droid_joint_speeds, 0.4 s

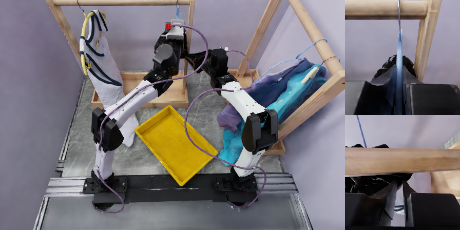R joints 17 102 86 5 -8 79, 516 -87 336, 89 42 -17, -9 -22 -97, 12. L joints -45 115 116 21 -35 12, 494 -21 483, 94 -11 31, -12 -99 1, 11. Camera -176 7 952, 52 -2 -86, -2 -100 1

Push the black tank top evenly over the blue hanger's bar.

[0.00, 0.00, 0.00, 0.00, 0.00, 0.00, 0.86, 0.00, 0.00, 0.00, 0.00, 0.01, 0.00, 1.00]
